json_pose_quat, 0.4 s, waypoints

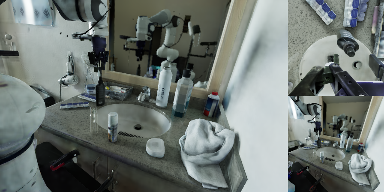R 482 234 213, 0 0 -100, 98 20 0, 55. Camera -43 -355 389, 81 46 -38, 53 -85 10
{"arm": {"position": [0.482, 0.234, 0.213], "rotation": [0.002, 0.631, 0.776, 0.000], "gripper": 0.055}}

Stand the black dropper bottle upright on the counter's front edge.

{"arm": {"position": [0.483, 0.230, 0.150], "rotation": [0.000, 0.632, 0.775, -0.001], "gripper": 0.056}}
